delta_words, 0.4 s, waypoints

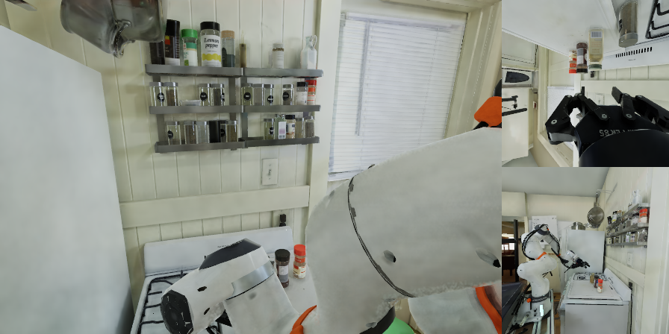R 10 398 596, 35 33 87, -93 0 38, 65. Camera 638, 0 23 97, 100 0 0

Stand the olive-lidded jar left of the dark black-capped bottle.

done
